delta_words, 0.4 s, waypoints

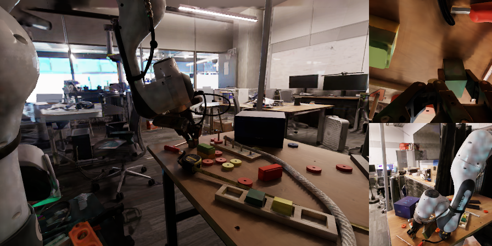R 24 228 727, 26 90 34, -79 0 61, 27. Camera 255, -1 20 98, 100 3 0

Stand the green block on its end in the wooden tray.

R right 5 up 75 near 31 tipnear 17 ccw 15 tipright 2 close 27
